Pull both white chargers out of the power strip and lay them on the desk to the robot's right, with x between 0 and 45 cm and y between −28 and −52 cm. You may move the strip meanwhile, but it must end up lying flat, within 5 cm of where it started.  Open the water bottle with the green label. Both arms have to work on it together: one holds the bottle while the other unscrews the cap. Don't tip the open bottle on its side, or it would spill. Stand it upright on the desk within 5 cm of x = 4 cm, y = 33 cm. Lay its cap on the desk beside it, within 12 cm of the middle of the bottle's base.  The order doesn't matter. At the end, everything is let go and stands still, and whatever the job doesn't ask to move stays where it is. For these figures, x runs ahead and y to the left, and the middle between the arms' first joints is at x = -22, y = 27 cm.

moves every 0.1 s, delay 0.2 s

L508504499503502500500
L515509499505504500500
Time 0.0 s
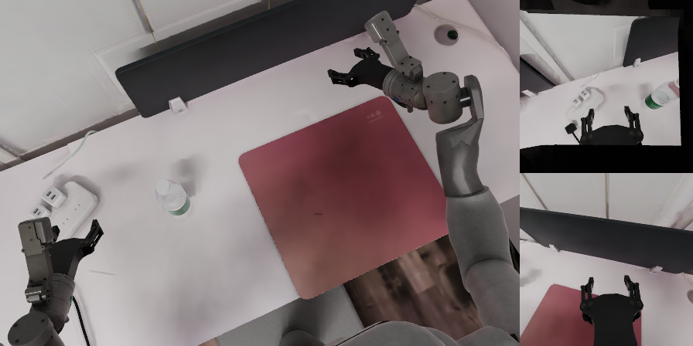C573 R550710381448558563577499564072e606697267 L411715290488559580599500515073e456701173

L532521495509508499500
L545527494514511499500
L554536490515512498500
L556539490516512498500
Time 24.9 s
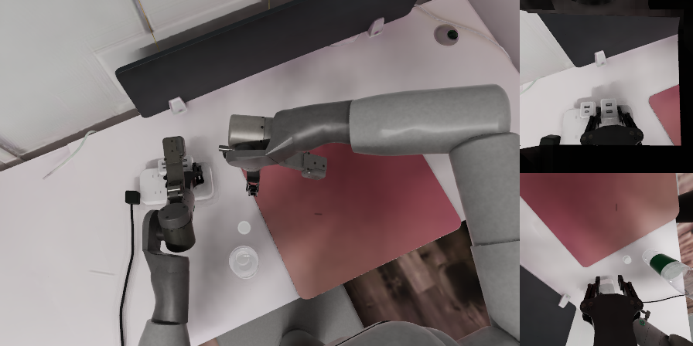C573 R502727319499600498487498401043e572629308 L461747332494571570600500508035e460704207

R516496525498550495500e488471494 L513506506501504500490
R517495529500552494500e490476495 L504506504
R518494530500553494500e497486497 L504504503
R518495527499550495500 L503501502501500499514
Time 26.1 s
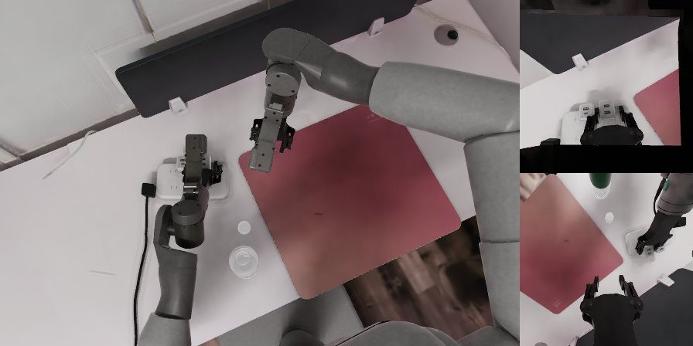C573 R509725337489598482405494530049e577627309 L470749333502571571600500497047e457702209

R498504503490534504505 L490492488503511499488e463486485
R495506501490532506506 L482499489503514501478
R493507500491531507500 L484502491504517500484
R481511495492528510500 L480505491504517500478
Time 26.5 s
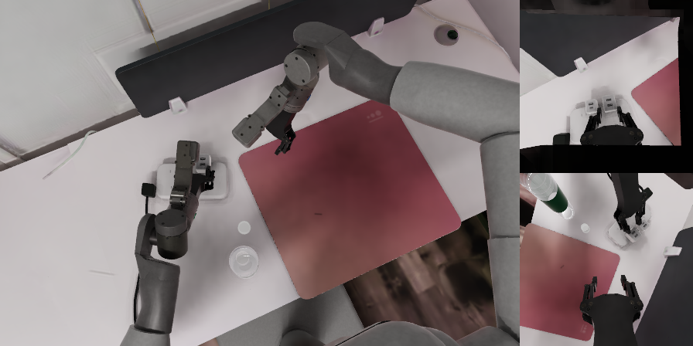C573 R508726339471593479432496574057e585631310 L468744329511568573599499485034e448699203

R471514491493524513500 L480507490504517500485
R464517487493522515500 L484510493503513500483
R461519486494521516500 L487514495501509500490
R462520484495519515500e509541493 L495517498500505500500
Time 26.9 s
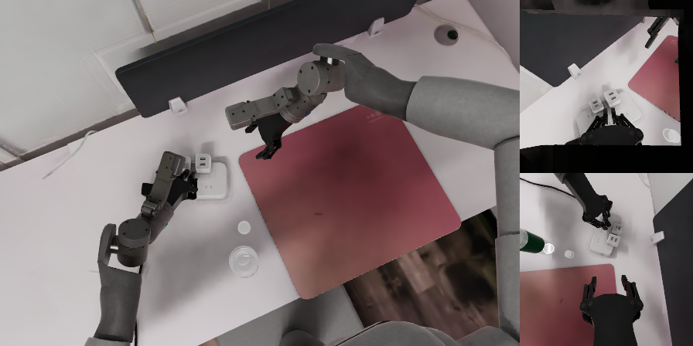C573 R498729339448584486468496595059e593638309 L462744326531562572592500461006e435691200

R463519484495518515500e505543491 L496519501
R472514486495514511500 L502514501
R482511488496508507500 L502509500
R491504493498503504500 L501505500
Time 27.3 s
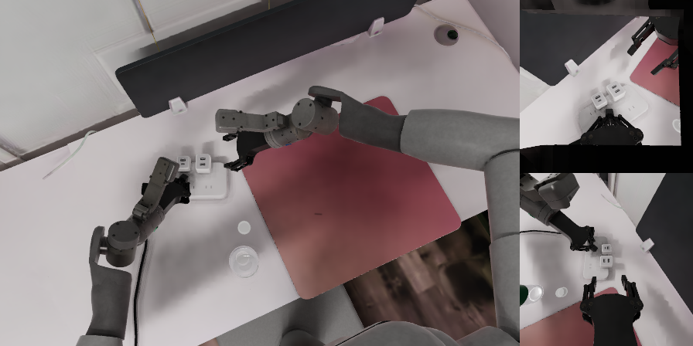C573 R483736336429570500497497600059e596651307 L459750326535562571590501456000e434690201

R497502496 L501503499
R499500499 L502501499
L502501500
R499500498 L502501499
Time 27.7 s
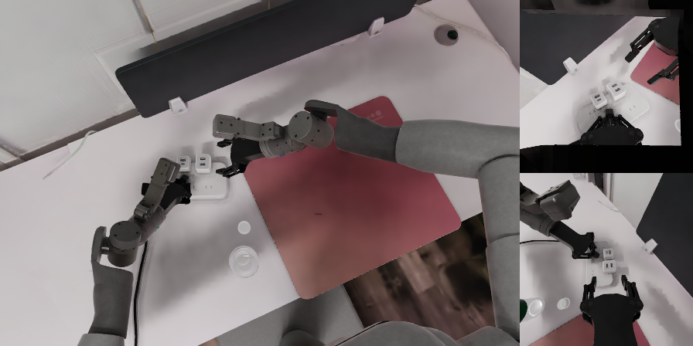C573 R480738334426567502502500600059e595656306 L459752326535562571590500456000e434690202

R499500498 L501501499
R499500498
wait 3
R496504500 L500502499500499500500
R493508501 L499503499500498500500
R487516503500498500500 L499504499500497500500
R483523504500497499500 L499503500500497500500
R483525503 L500502500
